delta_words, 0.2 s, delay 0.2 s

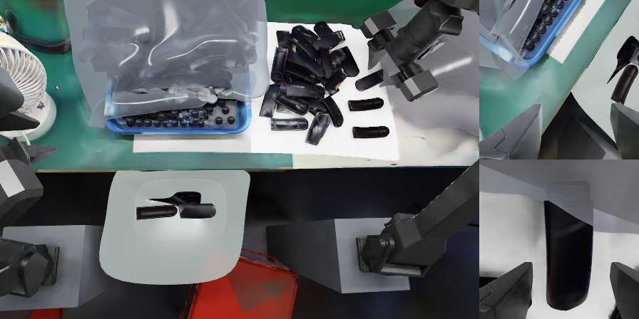R 361 560 336, 0 100 -3, 45 -2 -89, 43. L -206 367 111, 36 90 26, 59 -1 -80, 37. Camera 594, 10 97 24, 99 -10 0

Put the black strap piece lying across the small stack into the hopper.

R down 19 tipaway 0 close 31 L right 0 open 1
